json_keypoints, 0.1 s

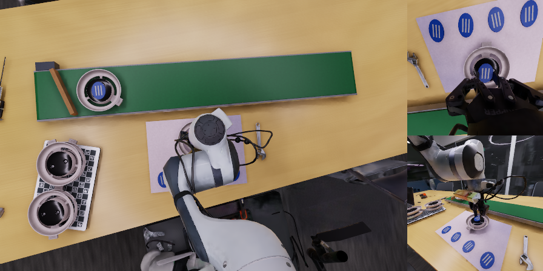R 492 104 61, -2 -1 -100, 16 99 -2, 44. Camera 459 171 893, 5 -10 -99, -8 -99 9
{"arm": {"points": [493.8, 105.4, 180.6, 486.4, 72.1, 61.1, 497.0, 135.5, 60.1]}}

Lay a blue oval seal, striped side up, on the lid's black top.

{"arm": {"points": [491.0, 111.3, 172.7, 488.3, 99.0, 52.7, 492.0, 123.2, 52.7]}}
